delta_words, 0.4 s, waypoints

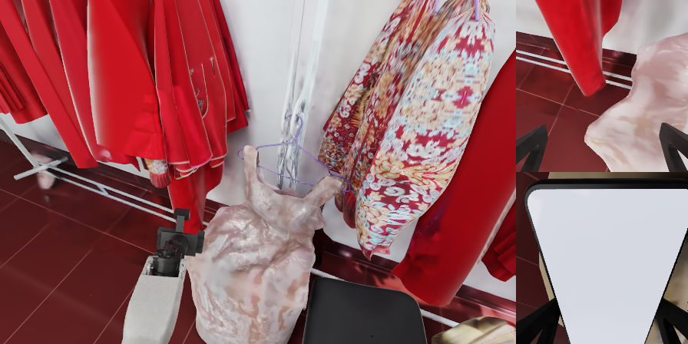R 757 979 93, 20 98 1, -13 2 99, 75. L -224 729 442, -6 62 79, 99 14 -3, 89. Base. Camera 1476, 1 71 71, 100 -2 0

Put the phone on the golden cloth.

R right 28 down 8 away 13 cw 1 close 13 B500500500
